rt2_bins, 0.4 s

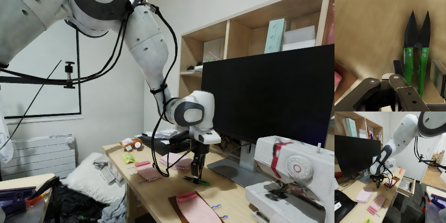R 634 -31 17, -1 0 -100, 84 55 -1, 35. Camera 206 -477 374, 52 84 -15, 85 -52 3

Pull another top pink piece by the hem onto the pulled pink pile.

0 112 117 152 128 128 164 190
